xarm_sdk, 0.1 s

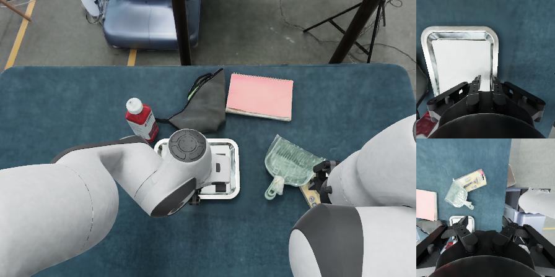R 326 -247 305, -3 2 -100, -100 0 3, 85. L 439 -8 38, 0 0 -100, -100 2 0, 26. Camera 249 -45 864, 38 0 -93, -1 -100 -1
right.set_servo_cartesian([326.0, -247.0, 304.8, 178.1, 1.2, -89.9])
right.set_gripper_position(849)
left.set_servo_cartesian([438.5, -7.6, 37.7, 179.7, -0.1, -91.0])
left.set_gripper_position(258)

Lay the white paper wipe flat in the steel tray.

left.set_servo_cartesian([438.9, -7.4, 43.5, 179.7, -0.1, -90.9])
left.set_gripper_position(300)
